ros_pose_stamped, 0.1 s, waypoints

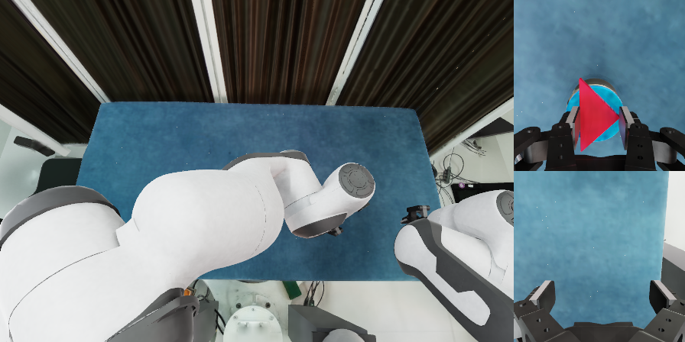R 301 -401 132, 0 0 -100, -100 -3 0, 85. L 360 -181 75, -1 0 -100, -84 -54 1, 34. Camera 189 -6 869, 36 1 -93, 4 -100 0
right_pose: {position: {x: 0.3012, y: -0.4010, z: 0.1322}, orientation: {x: -0.717, y: 0.697, z: 0.001, w: 0.000}}
right_gripper: {position: 0.0850}
left_pose: {position: {x: 0.3597, y: -0.1810, z: 0.0749}, orientation: {x: 0.877, y: -0.480, z: -0.002, w: 0.003}}
left_gripper: {position: 0.0339}

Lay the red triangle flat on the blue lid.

right_pose: {position: {x: 0.3009, y: -0.4017, z: 0.1326}, orientation: {x: -0.715, y: 0.699, z: 0.001, w: 0.003}}
left_pose: {position: {x: 0.3591, y: -0.1782, z: 0.0753}, orientation: {x: 0.877, y: -0.481, z: -0.002, w: 0.001}}
left_gripper: {position: 0.0000}
